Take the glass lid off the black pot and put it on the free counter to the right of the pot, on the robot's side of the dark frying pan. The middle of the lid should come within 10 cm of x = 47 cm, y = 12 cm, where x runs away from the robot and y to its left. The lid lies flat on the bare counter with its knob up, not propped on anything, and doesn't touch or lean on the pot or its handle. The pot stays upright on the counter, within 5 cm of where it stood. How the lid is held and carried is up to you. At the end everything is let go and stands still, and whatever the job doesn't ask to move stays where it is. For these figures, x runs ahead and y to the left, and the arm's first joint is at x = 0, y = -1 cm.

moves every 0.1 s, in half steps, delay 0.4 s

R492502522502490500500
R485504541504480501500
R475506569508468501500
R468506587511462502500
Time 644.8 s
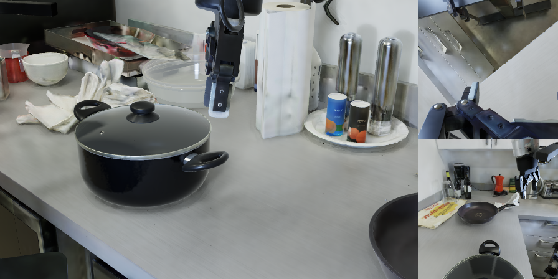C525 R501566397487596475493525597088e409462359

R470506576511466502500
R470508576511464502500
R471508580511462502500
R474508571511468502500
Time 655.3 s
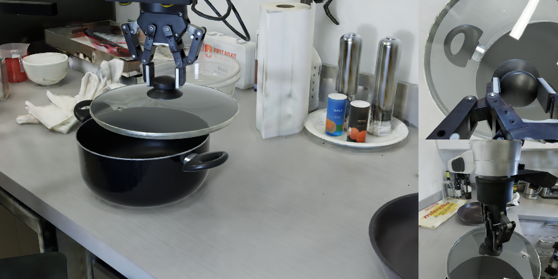C525 R481579465498600499403499526045e425464372

R561484441
R568486434
R556486448
R558486448
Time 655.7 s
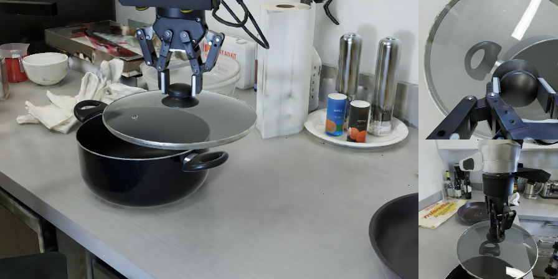C525 R488579456498600499403498526045e424464369

R562486445503500495490
R569486438503500495490
R558486450503502493490
R562488445501502494490
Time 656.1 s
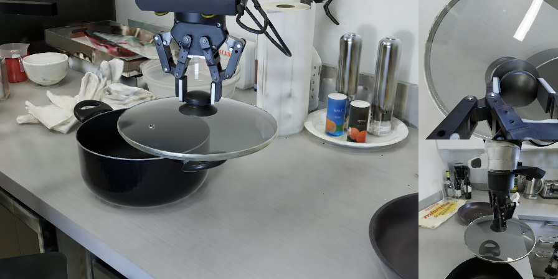C525 R496579447498600499403498526045e423463367

R563490443501500494490
R570492435501500494490
R560492447501500494490
R562504447501500494490
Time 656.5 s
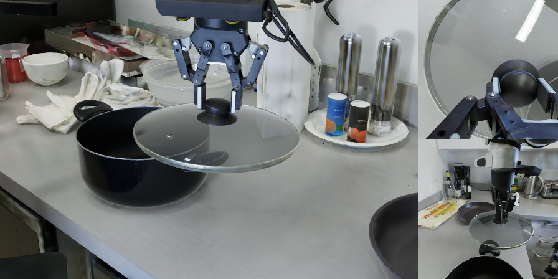C525 R504579437497600499404497526045e424463365

R564514447501500492490
R569526440501500492490
R561522453499500494490
R558540458499498494490
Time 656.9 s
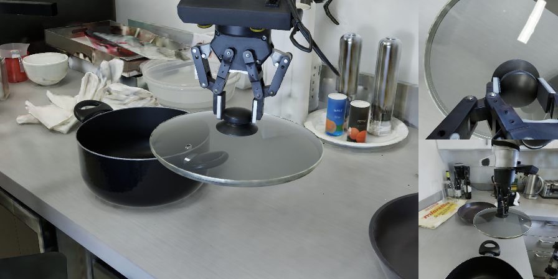C525 R510579429497600500404497526045e425463364

R559556464499498494490
R561572463499498494490
R552558471497498494490
R547568478497498494490
